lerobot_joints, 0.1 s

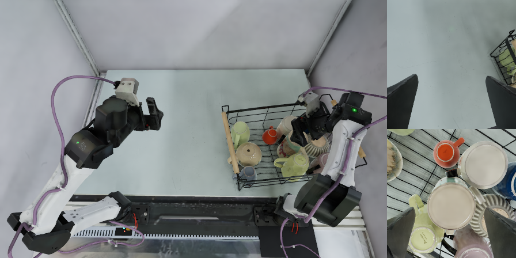R joints -28 76 76 -71 -35 -61, 265 -365 207, 51 38 -77, 62 -79 2, 85. L joints -37 56 76 -45 -18 -19, 250 171 349, 88 -28 -39, -22 -96 19, 85. Camera -174 -3 966, 51 4 -86, 2 -100 -3
{"right_j1.pos": -27.9, "right_j2.pos": 76.3, "right_j3.pos": 75.8, "right_j4.pos": -70.5, "right_j5.pos": -34.9, "right_j6.pos": -60.7, "right_grip.pos": 100, "left_j1.pos": -37.3, "left_j2.pos": 55.8, "left_j3.pos": 76.3, "left_j4.pos": -45.3, "left_j5.pos": -18.4, "left_j6.pos": -19.0, "left_grip.pos": 100}

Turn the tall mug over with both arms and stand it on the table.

{"right_j1.pos": -29.5, "right_j2.pos": 77.7, "right_j3.pos": 75.5, "right_j4.pos": -72.3, "right_j5.pos": -37.4, "right_j6.pos": -65.0, "right_grip.pos": 100, "left_j1.pos": -37.3, "left_j2.pos": 55.8, "left_j3.pos": 76.3, "left_j4.pos": -45.3, "left_j5.pos": -18.4, "left_j6.pos": -19.0, "left_grip.pos": 100}
